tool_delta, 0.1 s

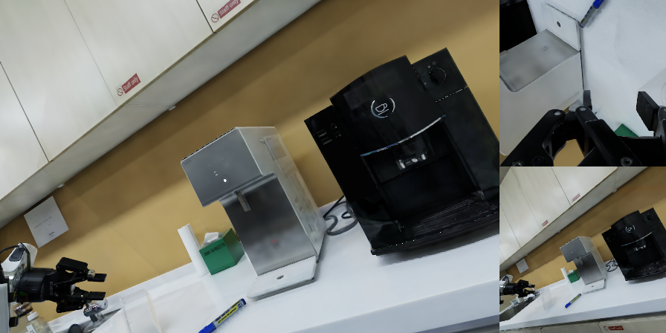R -440 72 697, 81 55 22, -59 74 32, 51. Camera 272, 2 -3 100, 89 46 0

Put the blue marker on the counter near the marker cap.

R520496536490510518499
